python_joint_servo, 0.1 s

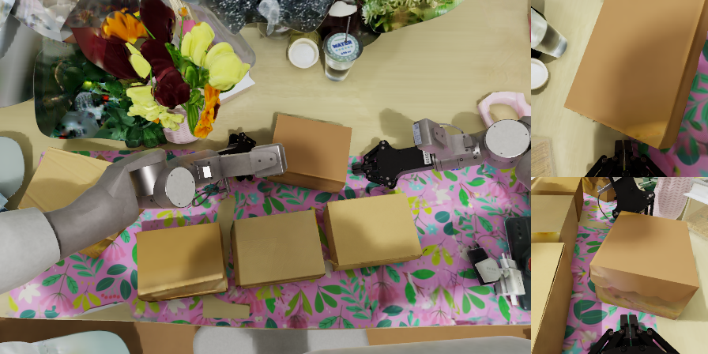R joints 39 55 -70 -66 45 -27 57, 411 -178 16, 12 90 -41, 99 -11 5, 2. L joints -74 37 112 -92 -35 11 -5, 476 3 24, 39 -62 -67, -88 -4 -47, 2. Camera 118 49 823, 36 -6 -93, -16 -99 0
right.servo_j([0.676, 0.964, -1.230, -1.153, 0.778, -0.479, 1.000])
right.gripper.move(0.002)
left.servo_j([-1.292, 0.649, 1.952, -1.609, -0.604, 0.200, -0.093])
left.gripper.move(0.002)

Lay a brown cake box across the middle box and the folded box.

right.servo_j([0.690, 0.939, -1.232, -1.165, 0.764, -0.451, 0.978])
right.gripper.move(0.003)
left.servo_j([-1.248, 0.625, 1.897, -1.613, -0.585, 0.252, -0.091])
